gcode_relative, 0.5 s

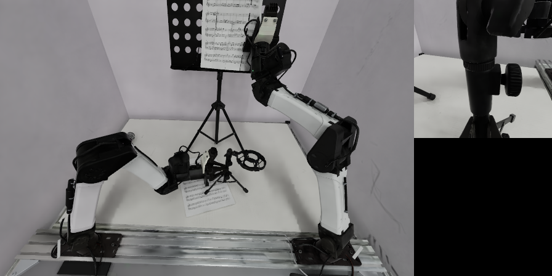R 497 -160 601, 75 -2 66, 2 100 1, 9. L 243 -67 142, 23 -97 -5, -97 -23 5, 13. Camera -178 1 665, 76 1 -65, 3 -100 1

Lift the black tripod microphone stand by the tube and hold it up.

T1 G91 G1 X-0.2 Y-0.3 Z0.3 A0.0 B0.0 C0.0 S0.0
T2 G91 G1 X-0.2 Y-1.1 Z0.0 A-0.2 B-0.4 C0.2 S0.0
